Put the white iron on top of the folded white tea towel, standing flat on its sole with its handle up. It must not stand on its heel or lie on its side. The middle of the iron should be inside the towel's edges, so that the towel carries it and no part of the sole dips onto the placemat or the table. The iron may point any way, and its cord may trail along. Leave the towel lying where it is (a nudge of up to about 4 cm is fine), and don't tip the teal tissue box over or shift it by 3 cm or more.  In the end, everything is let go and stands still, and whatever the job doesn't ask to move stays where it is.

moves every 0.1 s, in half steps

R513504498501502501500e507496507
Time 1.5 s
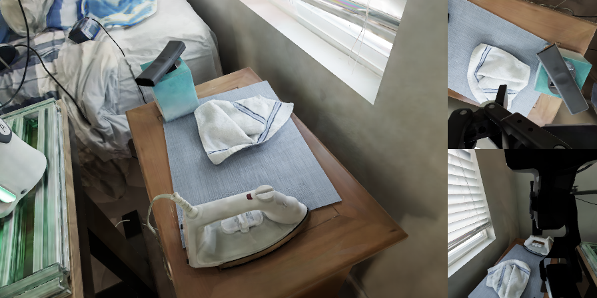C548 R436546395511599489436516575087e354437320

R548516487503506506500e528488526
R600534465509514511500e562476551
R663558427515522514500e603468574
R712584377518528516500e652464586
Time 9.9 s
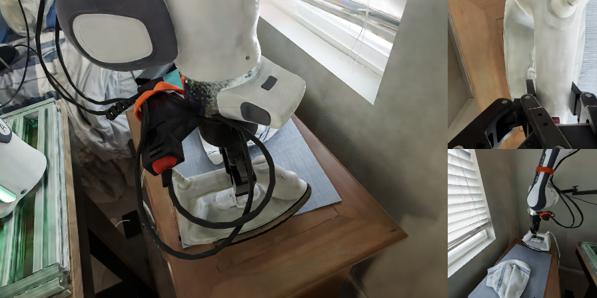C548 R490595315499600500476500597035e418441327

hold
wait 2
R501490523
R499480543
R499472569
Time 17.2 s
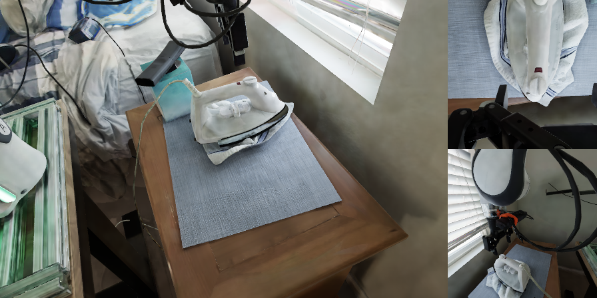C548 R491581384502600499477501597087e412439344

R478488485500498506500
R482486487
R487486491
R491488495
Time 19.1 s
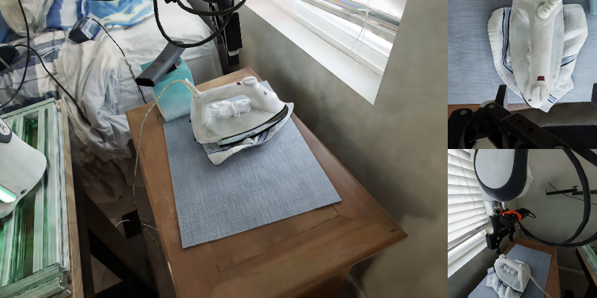C548 R488579382500600499476500597087e409438343

R506500503
hold
hold
hold
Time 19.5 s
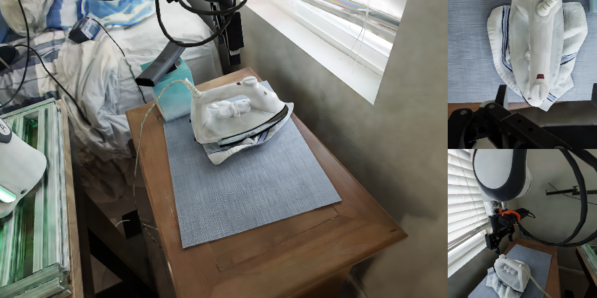C548 R489579382500600500476500597087e410438343

hold
hold
hold
hold
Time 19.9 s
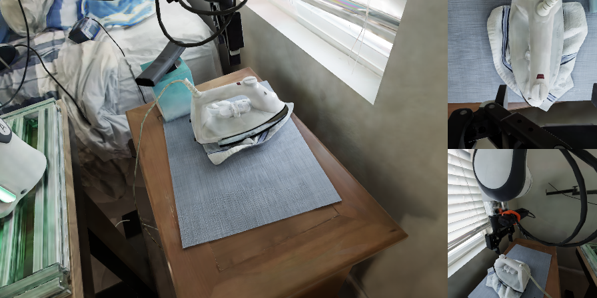C548 R489579382500600500476500597087e410438343

done
